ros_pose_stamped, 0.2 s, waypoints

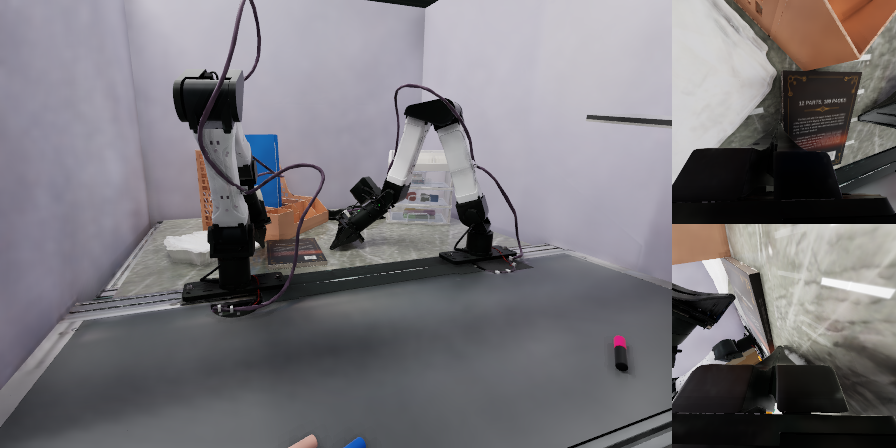R 205 28 10, 12 80 -58, -8 -58 -81, 0. L 235 226 33, 51 -26 -82, -11 -96 24, 0. Camera -677 316 307, 92 -31 -24, -32 -95 0
right_pose: {position: {x: 0.2048, y: 0.0277, z: 0.0100}, orientation: {x: -0.887, y: 0.063, z: -0.033, w: 0.456}}
right_gripper: {position: 0.0000}
left_pose: {position: {x: 0.2346, y: 0.2260, z: 0.0326}, orientation: {x: 0.953, y: -0.021, z: 0.273, w: 0.133}}
left_gripper: {position: 0.0000}

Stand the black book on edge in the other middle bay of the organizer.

right_pose: {position: {x: 0.2054, y: 0.0373, z: 0.0125}, orientation: {x: -0.879, y: 0.050, z: -0.027, w: 0.473}}
left_pose: {position: {x: 0.2289, y: 0.2305, z: 0.0252}, orientation: {x: 0.956, y: -0.020, z: 0.269, w: 0.118}}
